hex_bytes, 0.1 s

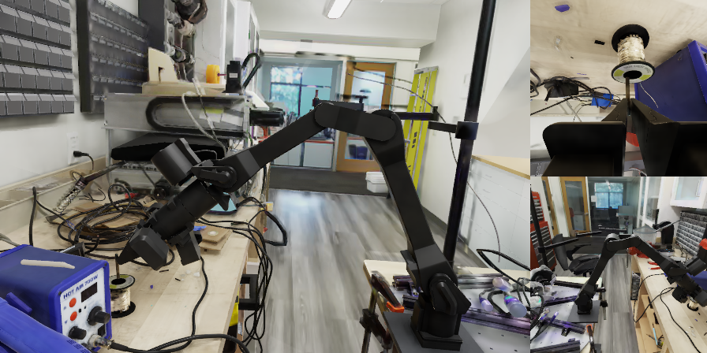R -230 284 579, -74 66 -13, 16 -1 -99, 3. Camera 381, 1 21 98, 100 -6 0

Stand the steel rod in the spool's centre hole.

812807811800800800FFF
